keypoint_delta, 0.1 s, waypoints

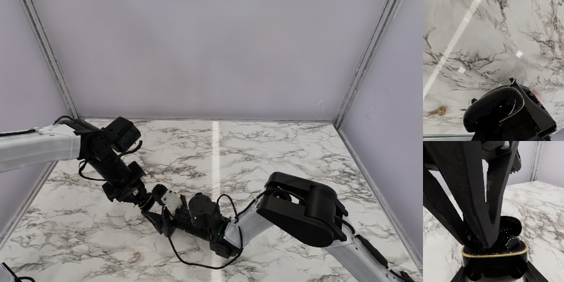R -162 610 417, -90 9 43, 43 -4 90, 51. L -181 565 411, 36 93 3, 74 -30 61, 17. Camera 673, 1 66 75, 100 -2 0

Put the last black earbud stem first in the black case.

R498498500505495510495497490 L500498501510496506490504490
